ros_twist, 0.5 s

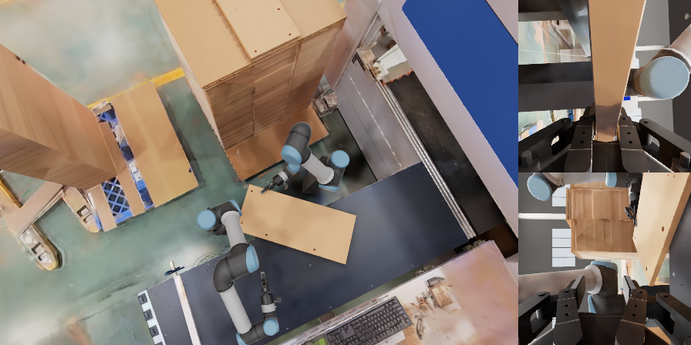R 426 -275 193, -96 25 -9, 9 -1 -100, 44. L -37 -57 -7, 23 -97 3, -6 1 100, 17. Camera 196 -194 1941, -18 8 -98, 42 91 0

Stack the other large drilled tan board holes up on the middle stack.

right_twist: {linear: {x: 0.008, y: 0.052, z: -0.022}, angular: {x: 0.00, y: -0.02, z: 0.04}}
right_gripper: {position: 0.045}
left_twist: {linear: {x: -0.045, y: 0.020, z: -0.020}, angular: {x: 0.02, y: -0.06, z: -0.11}}
left_gripper: {position: 0.000}
